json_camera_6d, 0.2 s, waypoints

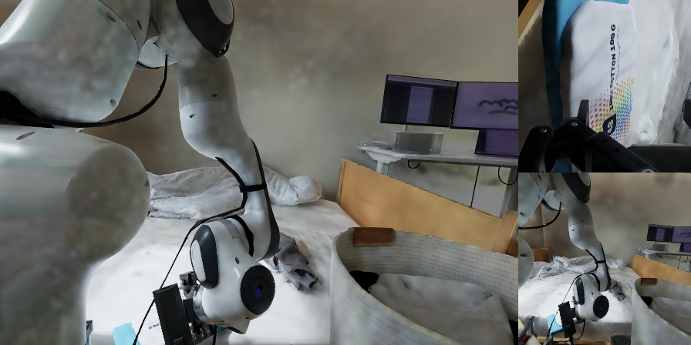R -187 341 636, -55 46 70, -34 -89 31, 88. Camera 562, 6 -98 -18
{"arm": {"position": [-0.187, 0.341, 0.636], "rotation": [-0.762, 0.067, -0.644, -0.342, -0.887, 0.312], "gripper": 0.088}}

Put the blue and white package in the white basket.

{"arm": {"position": [-0.185, 0.346, 0.633], "rotation": [-0.765, 0.069, -0.640, -0.351, -0.878, 0.325], "gripper": 0.088}}
